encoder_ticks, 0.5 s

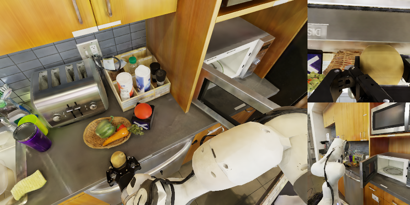R joints 26 45 25 -102 -113 116 136, 616 436 29, 91 -15 -38, 17 99 0, 62. Camera 337 463 769, 46 -38 -81, -64 -77 0
2347,2565,2330,891,757,3364,3596,62

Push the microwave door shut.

2344,2561,2329,885,759,3372,3600,86
